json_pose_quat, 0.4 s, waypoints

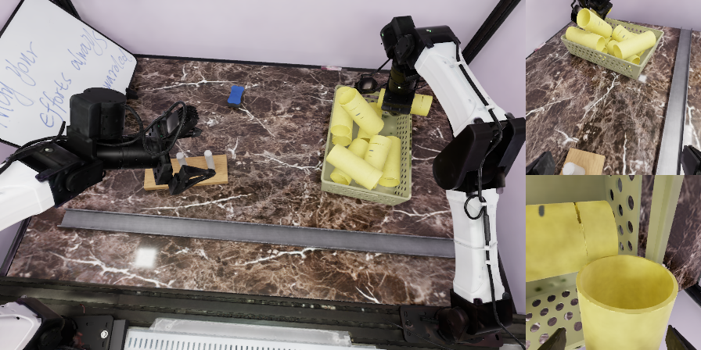R 539 -380 100, 23 -34 -91, 90 -29 34, 72. L 309 106 220, 27 -84 -46, -95 -31 1, 92. Camera 0 5 724, 45 -3 -89, -2 -100 2
{"right": {"position": [0.539, -0.380, 0.100], "rotation": [0.210, 0.803, 0.558, 0.000], "gripper": 0.072}, "left": {"position": [0.309, 0.106, 0.220], "rotation": [0.307, 0.696, -0.498, 0.417], "gripper": 0.092}}

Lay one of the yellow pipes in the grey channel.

{"right": {"position": [0.544, -0.384, 0.091], "rotation": [0.198, 0.808, 0.555, 0.012]}, "left": {"rotation": [0.307, 0.695, -0.499, 0.417]}}
